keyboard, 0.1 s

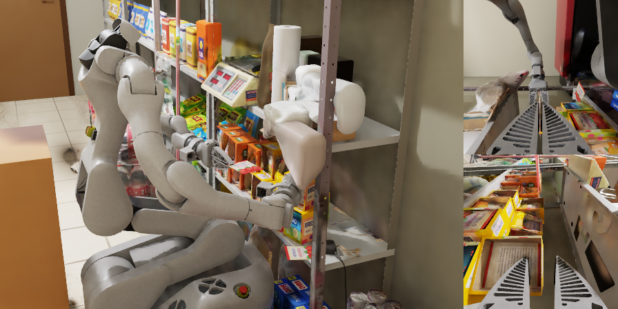R 222 689 1681, 30 5 95, 4 -100 4, 49. L -7 696 1801, 57 0 -82, 0 100 0, 4. Camera 915, 0 34 94, 100 0 0

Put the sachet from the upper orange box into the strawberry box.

R> a10 s12 L> x1
